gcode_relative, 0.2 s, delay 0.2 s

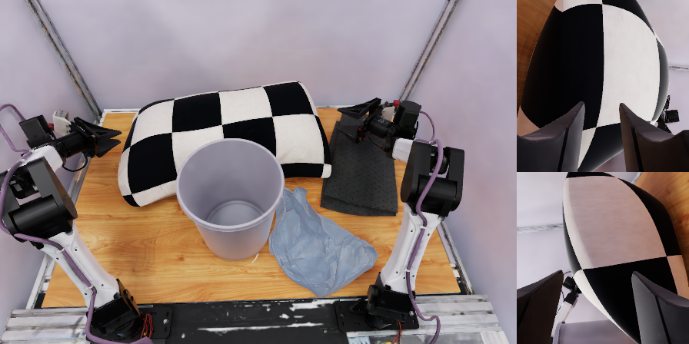R 547 -289 156, 75 64 -18, -13 -13 -98, 65. L 492 405 154, 79 -51 -35, 17 -36 92, 31. Camera -147 0 868, 57 -2 -82, -3 -100 1

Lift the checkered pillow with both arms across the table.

T1 G91 G1 X7.5 Y2.1 Z-5.2 A1.7 B1.5 C0.1 S63.6
T2 G91 G1 X-1.8 Y1.8 Z0.6 A-2.1 B0.3 C0.8 S32.2
